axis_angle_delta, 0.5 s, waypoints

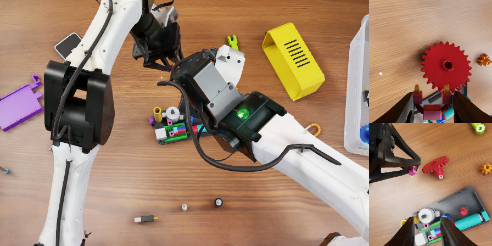R 326 -11 169, 59 15 -79, -21 -92 -33, 22. L 433 40 67, -19 -44 -88, -1 -89 45, 32. Camera 19 35 906, 31 -2 -95, -1 -100 1

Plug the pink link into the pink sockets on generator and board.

right position: 1.9 0.9 -0.2; rotation: 0.36 -0.38 -0.86 6.9; gripper: 2.1
left position: -2.6 -1.1 4.6; rotation: -0.43 0.50 0.75 23.4; gripper: 0.0
